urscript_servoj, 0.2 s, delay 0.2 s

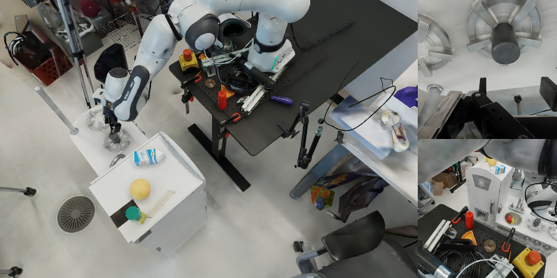R joints -12 77 -3 -73 44 173 -50, 724 -231 419, 40 -5 -92, 9 100 -2, 65. Camera 715 552 1535, -27 -36 -89, -80 60 0
servoj([-0.2114, 1.3481, -0.0466, -1.2779, 0.7738, 3.0181, -0.8755])
rq_move(67)

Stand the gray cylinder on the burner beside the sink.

servoj([-0.2560, 1.1664, 0.0142, -1.5337, 0.8017, 3.0636, -0.9576])
rq_move(68)
